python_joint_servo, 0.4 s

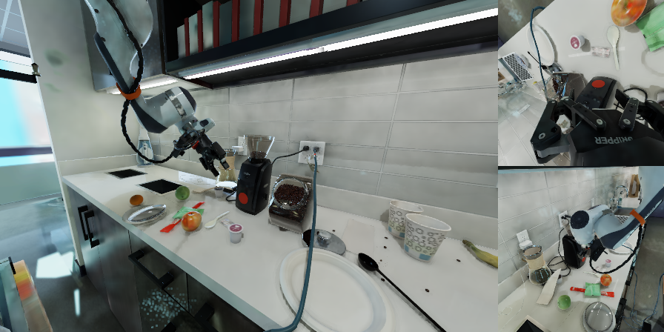R joints -25 11 36 -127 -58 124 64, 562 -23 193, 19 -59 -78, 30 79 -53, 88. Camera 91 -410 355, 85 48 -21, 50 -86 4
arm.servo_j([-0.430, 0.197, 0.633, -2.212, -1.015, 2.164, 1.117])
arm.gripper.move(0.088)

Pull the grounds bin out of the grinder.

arm.servo_j([-0.411, 0.262, 0.617, -2.157, -1.080, 2.118, 1.152])
